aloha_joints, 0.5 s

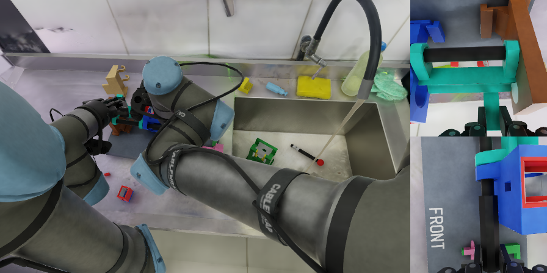R joints -30 -114 -101 -46 84 -25, 456 165 347, 19 11 -98, 98 -11 18, 21. L joints -54 -98 -151 26 56 208, 513 333 400, 80 -8 -59, 10 99 1, 18. Camera 73 10 1020, 47 8 -88, 9 -100 -4
[-0.935, -1.711, -2.634, 0.446, 0.972, 3.624, 0.20, -0.524, -1.983, -1.769, -0.798, 1.470, -0.433, 0.24]

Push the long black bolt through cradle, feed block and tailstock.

[-0.935, -1.711, -2.634, 0.446, 0.972, 3.624, 0.00, -0.518, -1.997, -1.747, -0.805, 1.470, -0.427, 0.00]
